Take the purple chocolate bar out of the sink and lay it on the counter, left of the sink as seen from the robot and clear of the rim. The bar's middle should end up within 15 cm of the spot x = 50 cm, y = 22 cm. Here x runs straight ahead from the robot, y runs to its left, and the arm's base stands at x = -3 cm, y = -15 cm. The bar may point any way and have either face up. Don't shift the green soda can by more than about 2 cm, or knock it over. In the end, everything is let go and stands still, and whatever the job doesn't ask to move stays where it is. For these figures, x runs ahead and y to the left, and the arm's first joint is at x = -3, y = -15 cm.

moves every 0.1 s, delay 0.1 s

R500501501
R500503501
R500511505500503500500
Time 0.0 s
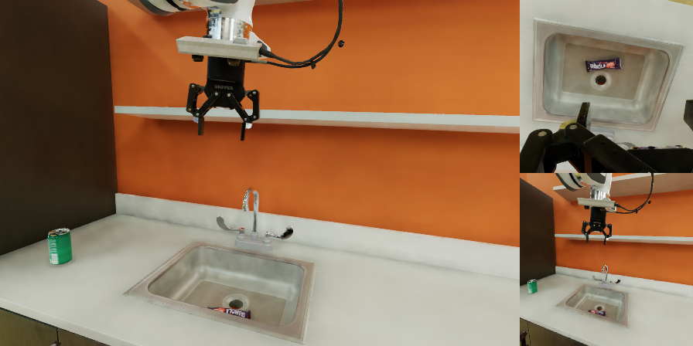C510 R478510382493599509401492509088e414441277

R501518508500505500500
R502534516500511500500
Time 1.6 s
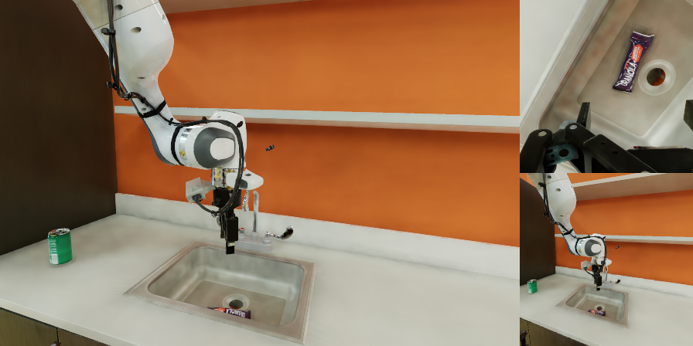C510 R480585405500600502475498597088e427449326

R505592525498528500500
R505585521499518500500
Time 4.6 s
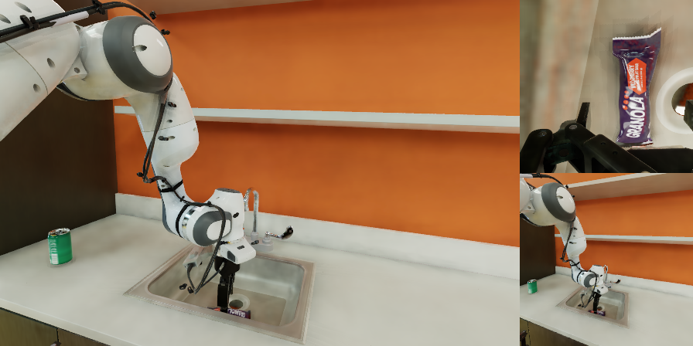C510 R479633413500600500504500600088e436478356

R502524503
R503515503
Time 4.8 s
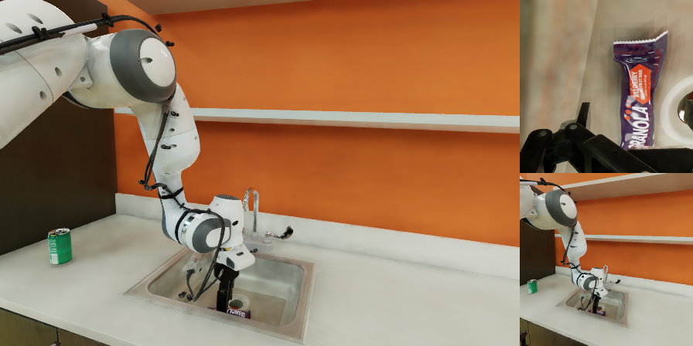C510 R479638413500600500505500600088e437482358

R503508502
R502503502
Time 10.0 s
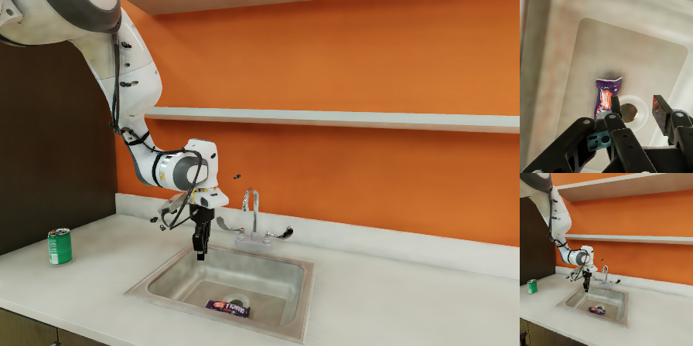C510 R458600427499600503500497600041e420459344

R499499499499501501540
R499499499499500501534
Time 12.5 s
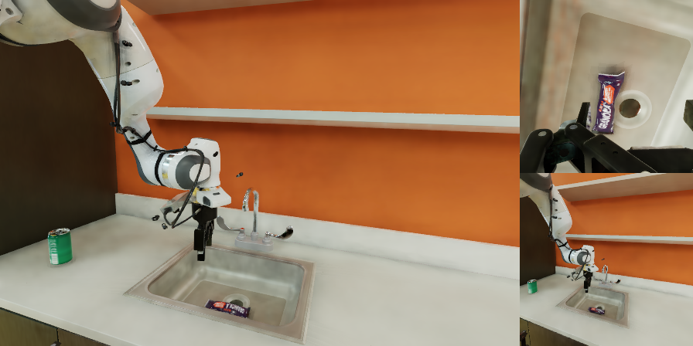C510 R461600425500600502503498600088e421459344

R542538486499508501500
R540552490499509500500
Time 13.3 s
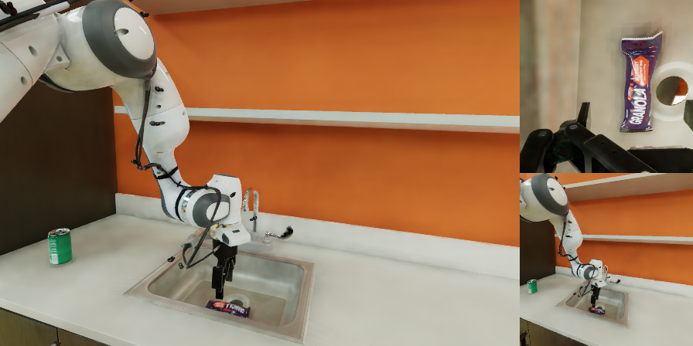C510 R477625417500600497517503598088e429475356

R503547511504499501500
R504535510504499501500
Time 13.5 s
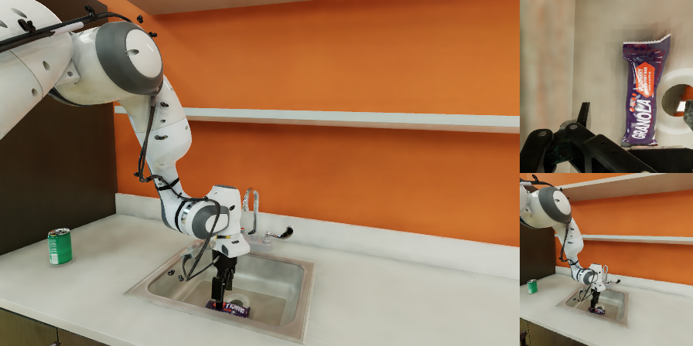C510 R477633417501600497517503598088e430480359

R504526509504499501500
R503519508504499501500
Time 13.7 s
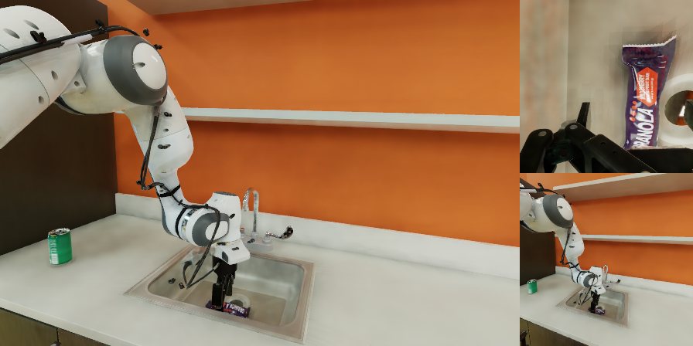C510 R477637418501600497517503599088e431483361

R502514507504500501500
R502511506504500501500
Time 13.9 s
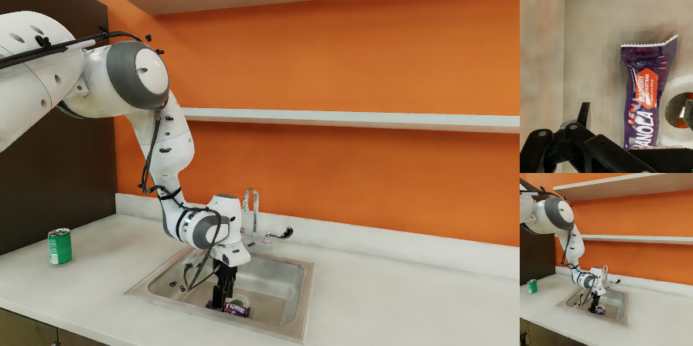C510 R478639418501600497517503599088e432485362

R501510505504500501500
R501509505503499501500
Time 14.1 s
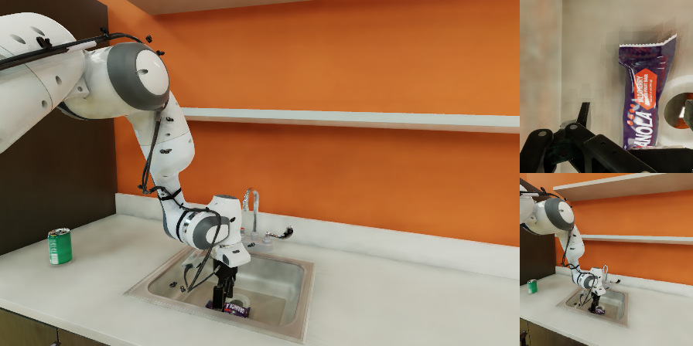C510 R478639418501600497517503599088e432485362

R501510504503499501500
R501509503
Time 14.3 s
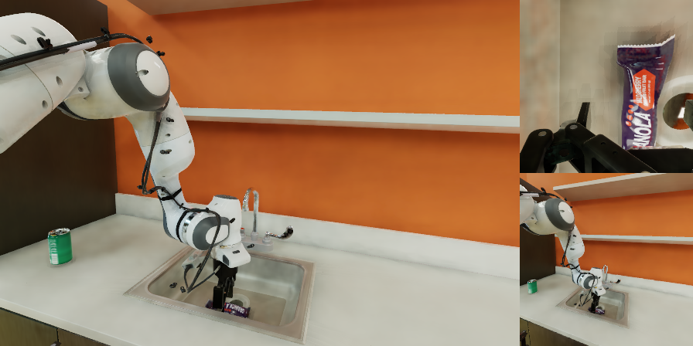C510 R478639419501600498517502599088e432486362

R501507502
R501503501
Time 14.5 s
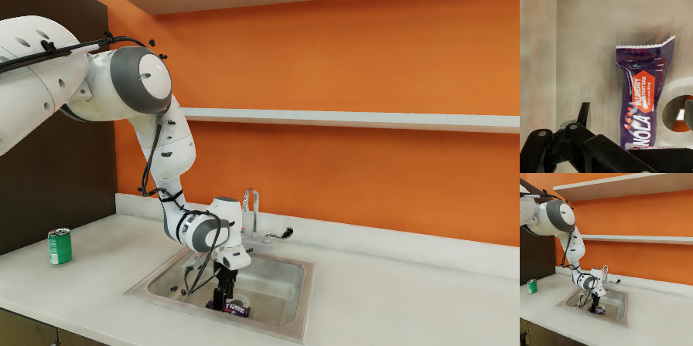C510 R478641419500600499516501599088e433487362

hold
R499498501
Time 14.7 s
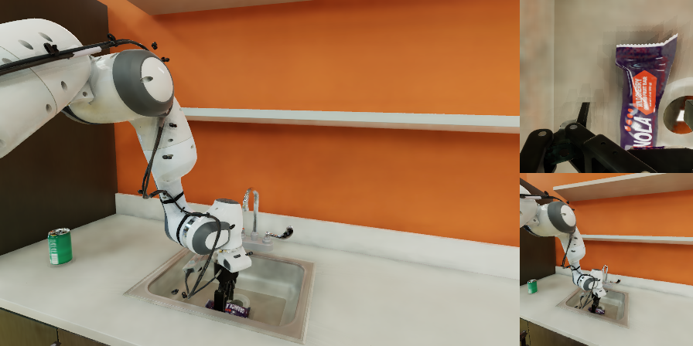C510 R478642419500600500516500599088e434487362

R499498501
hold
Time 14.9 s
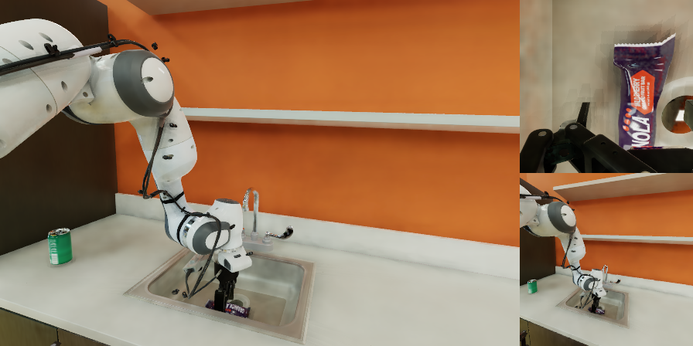C510 R478642420500600500516500599088e434487362

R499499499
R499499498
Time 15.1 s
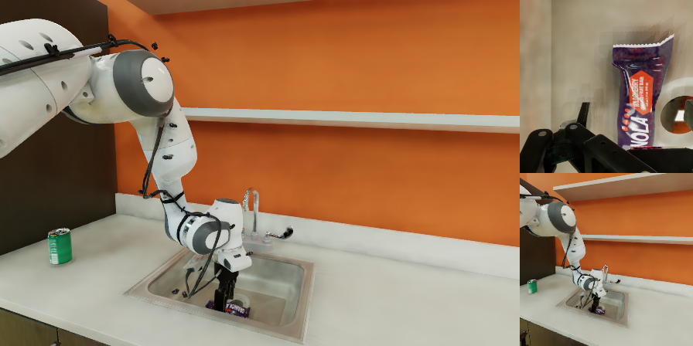C510 R478642420500600500516500599088e434487362

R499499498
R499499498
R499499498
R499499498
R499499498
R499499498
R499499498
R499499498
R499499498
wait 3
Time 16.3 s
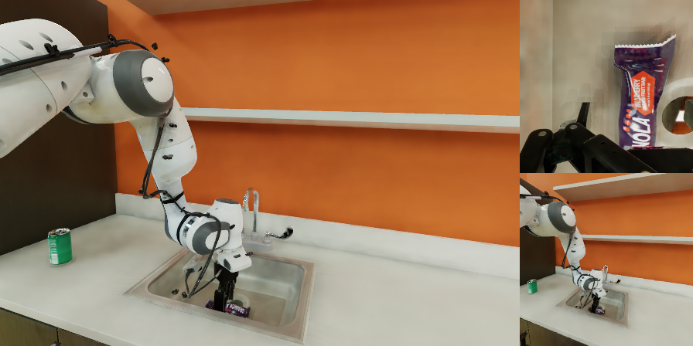C510 R478642420500600500516500599088e434487362

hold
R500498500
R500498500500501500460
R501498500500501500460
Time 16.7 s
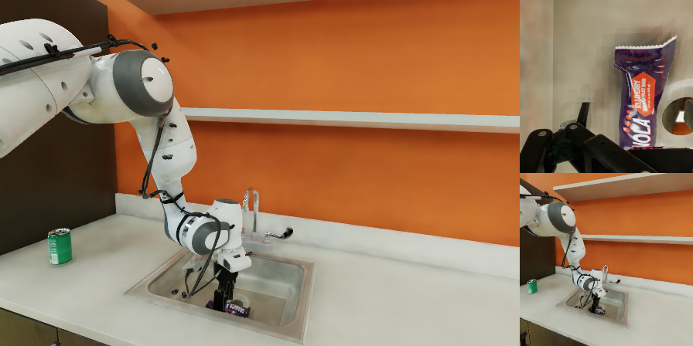C510 R478642420500600500516500599086e433487362

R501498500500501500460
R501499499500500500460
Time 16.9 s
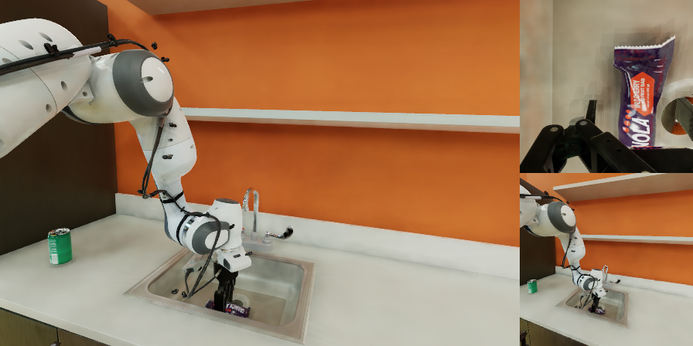C510 R478641420500600500516500599071e433487362

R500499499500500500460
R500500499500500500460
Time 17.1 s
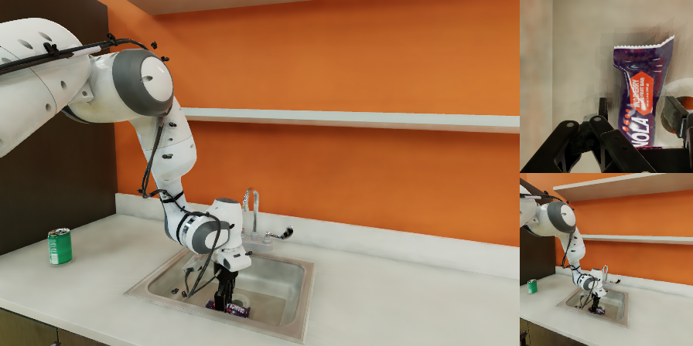C510 R478641420500600500516500599053e433487362

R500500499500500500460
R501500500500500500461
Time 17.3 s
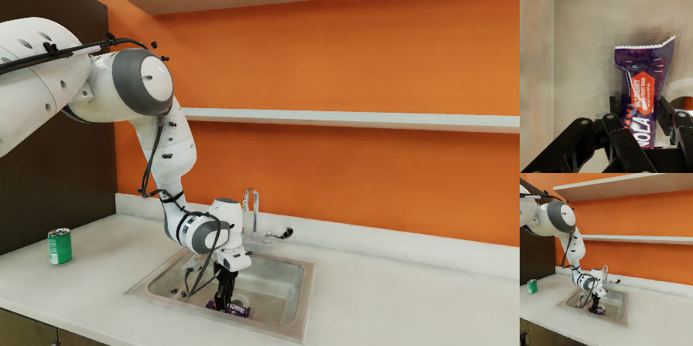C510 R478641420500600500516500599035e433487362

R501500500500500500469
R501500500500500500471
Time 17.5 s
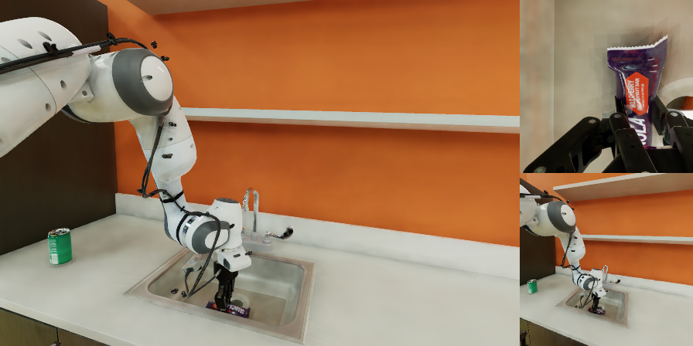C510 R478641419500600500516500599029e433487362

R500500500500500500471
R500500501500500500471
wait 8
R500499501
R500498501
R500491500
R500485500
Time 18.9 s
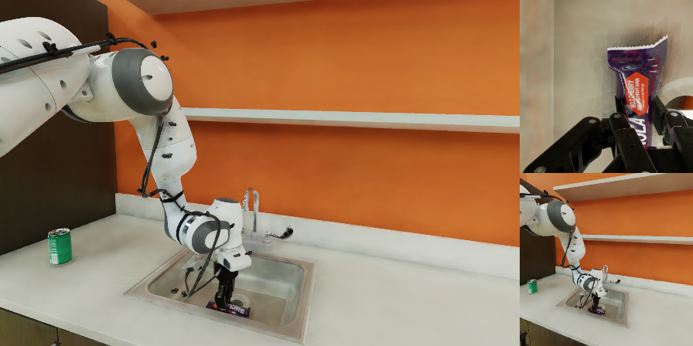C510 R478641420500600500516500599029e433487362

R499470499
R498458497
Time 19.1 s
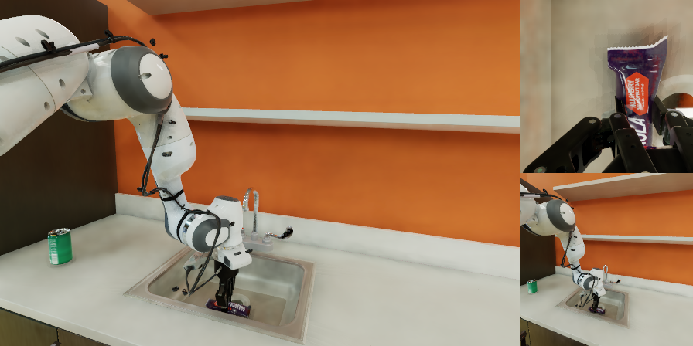C510 R478639421501600501516499599029e433485362

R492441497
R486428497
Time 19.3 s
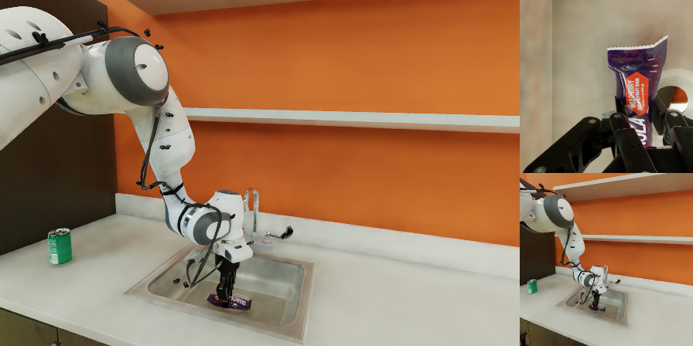C510 R479633421501600501516499599029e431482360

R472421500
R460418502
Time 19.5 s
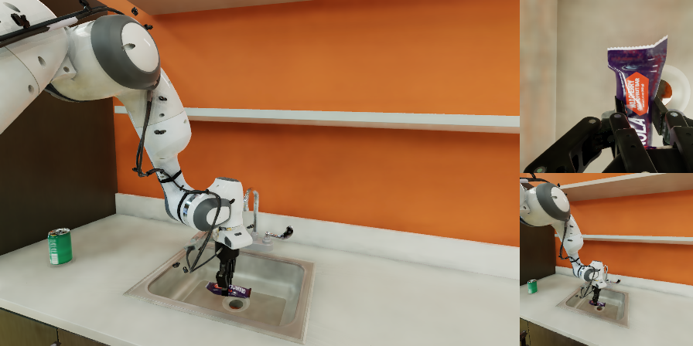C510 R477623423500600501516499599029e428475357

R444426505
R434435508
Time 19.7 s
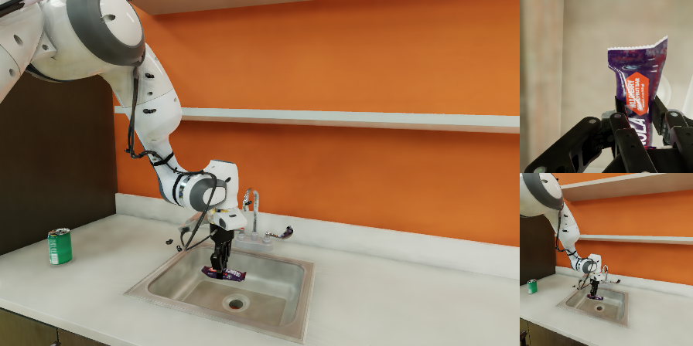C510 R471611425500600502516499599029e424468352

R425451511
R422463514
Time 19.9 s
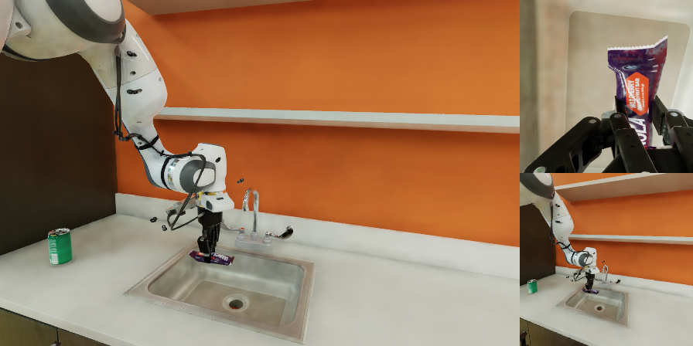C510 R461601428499600502516499599029e418462347

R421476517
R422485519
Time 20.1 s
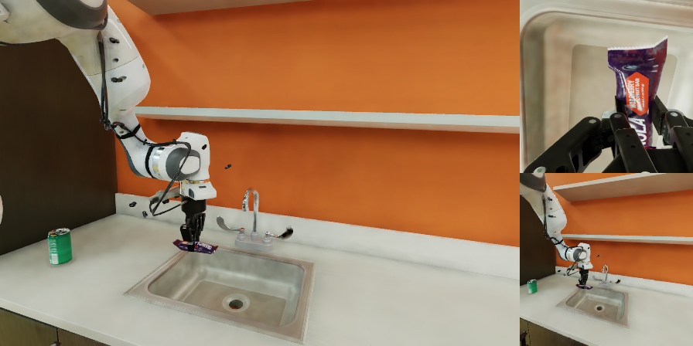C510 R447595432498600501516499599029e413458344

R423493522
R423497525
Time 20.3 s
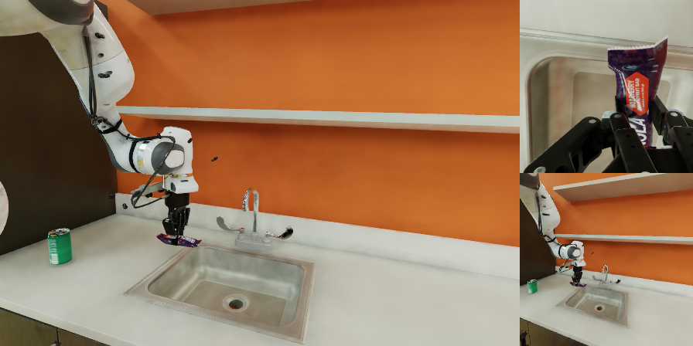C510 R434593435498600501516499599029e409457342

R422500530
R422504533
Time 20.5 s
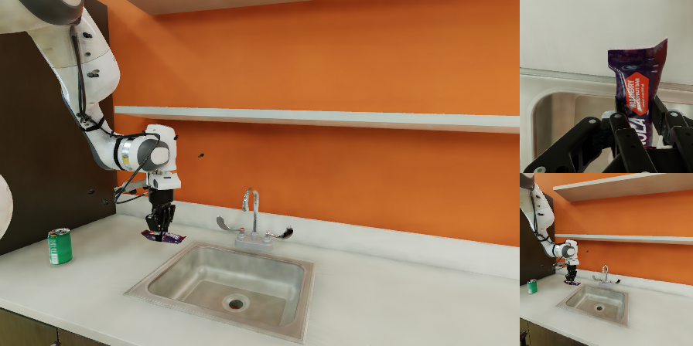C510 R420591438498600501516499599029e405457342

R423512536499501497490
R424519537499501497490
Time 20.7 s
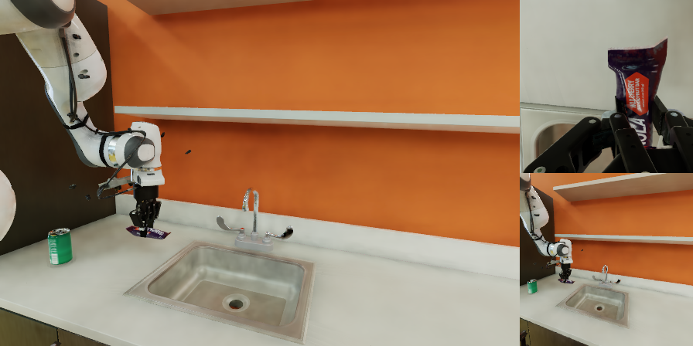C510 R407590441497600501516499599029e401459343

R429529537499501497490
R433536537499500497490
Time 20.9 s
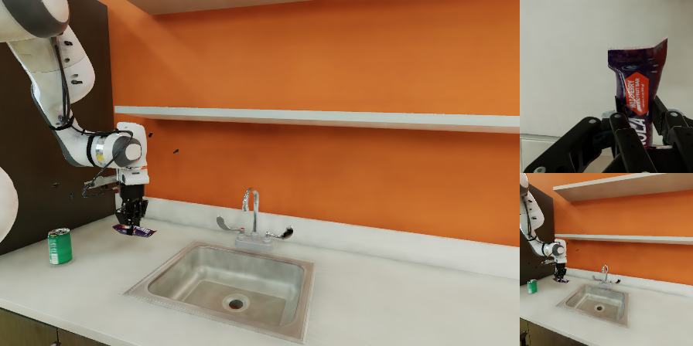C510 R394591445497600501516500599029e396461345

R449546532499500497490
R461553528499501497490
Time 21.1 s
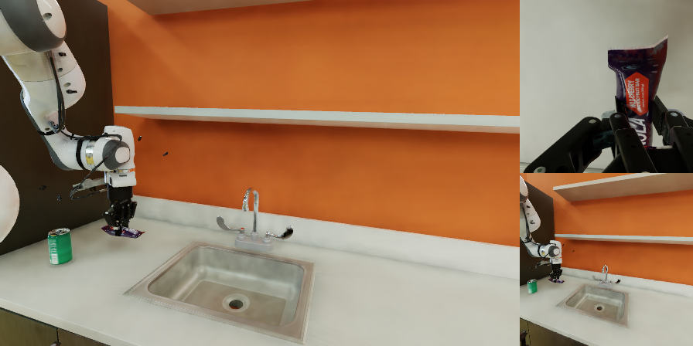C510 R383595449498600501515500599029e392466348

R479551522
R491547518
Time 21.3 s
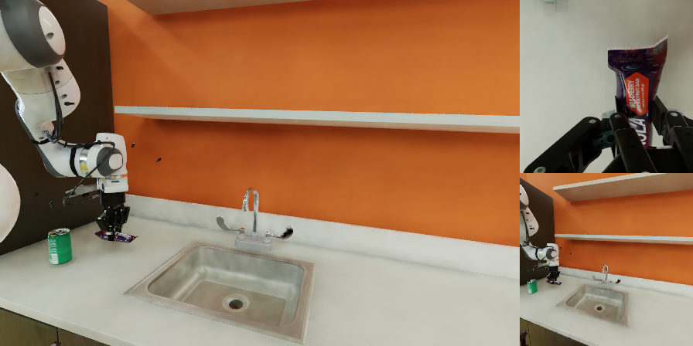C510 R377601451499600500515500599029e388471352

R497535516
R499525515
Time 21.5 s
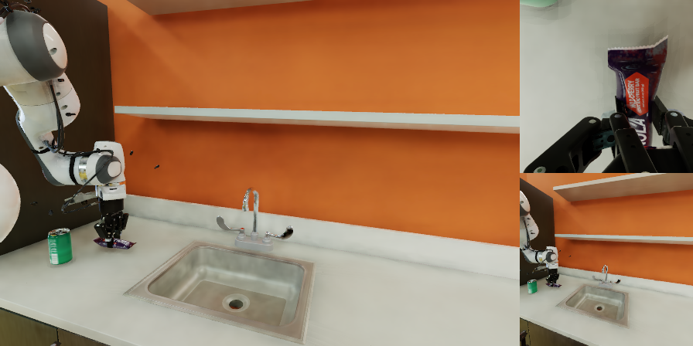C510 R376608452500600498515502599029e387475355

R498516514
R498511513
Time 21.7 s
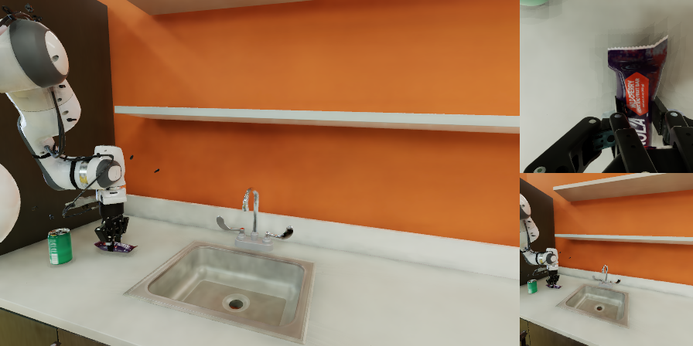C510 R376610452501600498515502599029e386478356

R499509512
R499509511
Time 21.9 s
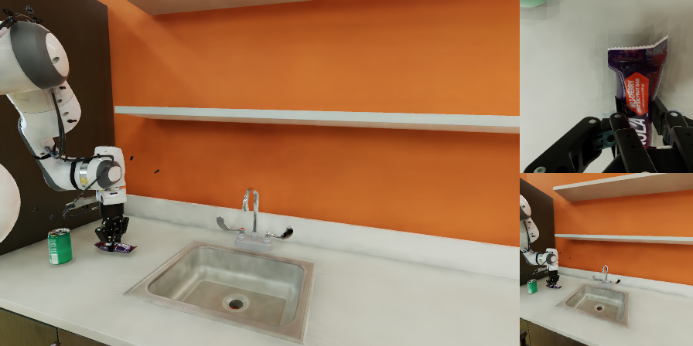C510 R376610453501600498515502599029e386478356

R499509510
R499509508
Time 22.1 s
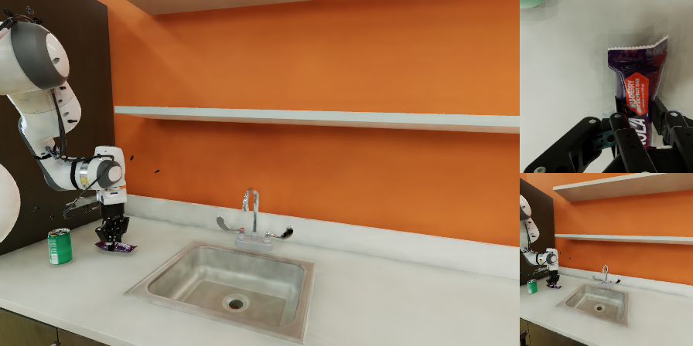C510 R376611453501600499516501599029e386479357

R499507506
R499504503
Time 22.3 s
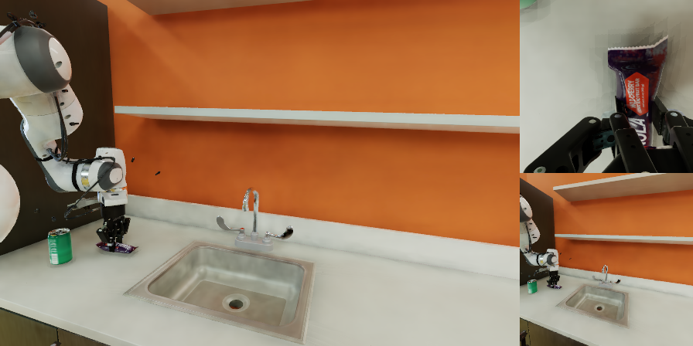C510 R376612454500600500516500599029e386480357

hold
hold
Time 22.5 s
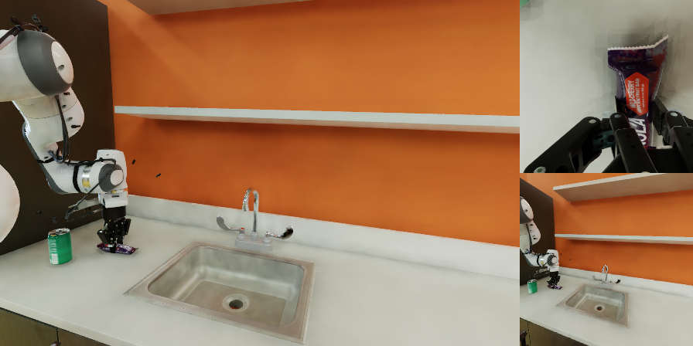C510 R376613455500600500517500599029e387481358

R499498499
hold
